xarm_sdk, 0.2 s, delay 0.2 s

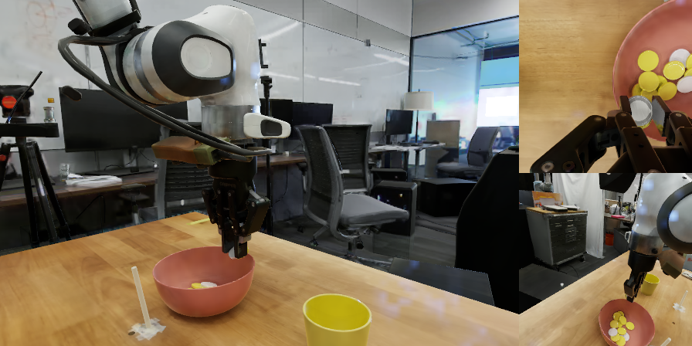R 554 52 108, 0 0 -100, -8 100 0, 28. Camera 270 -352 296, 63 76 -14, 77 -64 -2
arm.set_servo_cartesian([553.6, 52.4, 108.3, 179.9, 0.1, -175.5])
arm.set_gripper_position(269)

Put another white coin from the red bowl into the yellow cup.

arm.set_servo_cartesian([556.1, 54.0, 105.9, 179.9, 0.2, -175.6])
arm.set_gripper_position(1)
